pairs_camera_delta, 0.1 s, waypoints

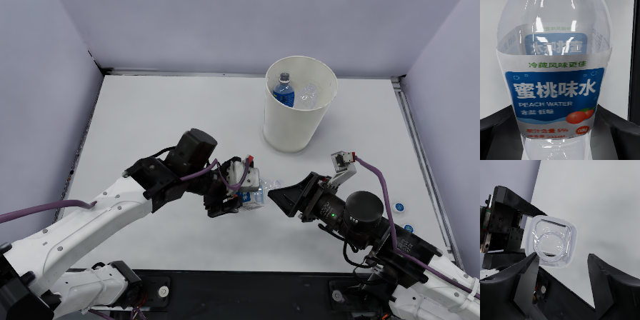R 92 75 616, -64 -49 59, 61 13 78, 55. L -10 92 670, 75 28 60, 4 89 -46, 54. Camera 799, 1 -47 -88

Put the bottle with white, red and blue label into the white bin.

R: position x=-2 y=-11 z=-16 rotation rx=+3.2 ry=-2.4 rz=+1.2 grip=-1 | L: position x=+1 y=+1 z=-1 rotation rx=+0.1 ry=-0.4 rz=-0.5 grip=-39
